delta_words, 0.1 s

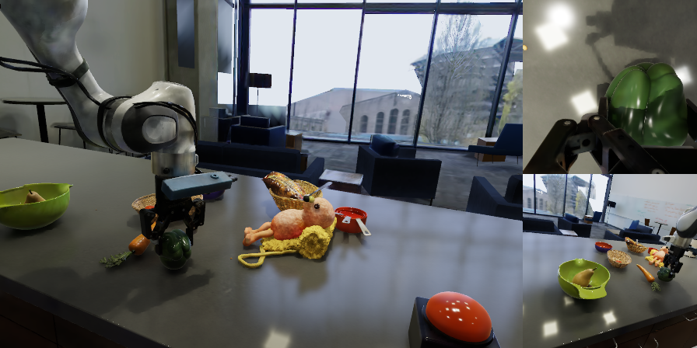R -176 351 658, -1 100 -2, -75 -2 -66, 69. Camera 400, 1 26 97, 100 -4 0

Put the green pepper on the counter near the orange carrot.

R right 8 down 3 away 7 tipaway 1 ccw 1 tipright 1 close 40
